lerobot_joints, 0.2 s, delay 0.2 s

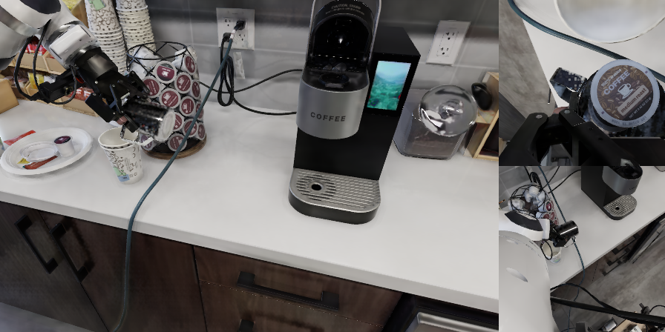R joints 21 16 -28 -121 -46 130 117, 564 -184 172, 0 -65 -76, 100 0 0, 70. Camera 68 -577 490, 77 23 -60, 30 -96 0
{"j1.pos": 20.9, "j2.pos": 15.5, "j3.pos": -27.6, "j4.pos": -121.4, "j5.pos": -45.8, "j6.pos": 130.4, "j7.pos": 116.5, "grip.pos": 80}

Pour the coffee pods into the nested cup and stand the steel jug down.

{"j1.pos": 20.9, "j2.pos": 15.1, "j3.pos": -27.5, "j4.pos": -122.0, "j5.pos": -45.8, "j6.pos": 130.5, "j7.pos": 116.5, "grip.pos": 34}
